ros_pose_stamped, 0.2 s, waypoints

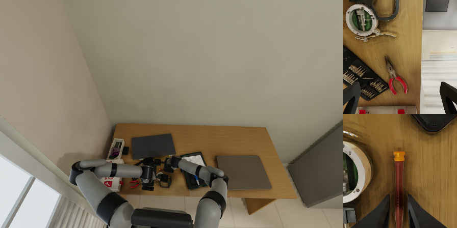R 416 30 17, 1 26 -97, 100 0 1, 19. L 278 117 145, 8 3 -100, -100 0 -8, 88. Camera -97 -23 1209, 67 4 -75, 9 -100 2
right_pose: {position: {x: 0.4158, y: 0.0296, z: 0.0174}, orientation: {x: -0.701, y: -0.702, z: -0.094, w: 0.088}}
right_gripper: {position: 0.0194}
left_pose: {position: {x: 0.2781, y: 0.1166, z: 0.1450}, orientation: {x: -0.707, y: 0.706, z: -0.019, w: 0.039}}
left_gripper: {position: 0.0884}

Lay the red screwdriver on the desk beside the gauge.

right_pose: {position: {x: 0.4161, y: 0.0298, z: 0.0598}, orientation: {x: -0.700, y: -0.703, z: -0.096, w: 0.088}}
right_gripper: {position: 0.0201}
left_pose: {position: {x: 0.2784, y: 0.1168, z: 0.1450}, orientation: {x: -0.707, y: 0.706, z: -0.020, w: 0.039}}
left_gripper: {position: 0.0897}
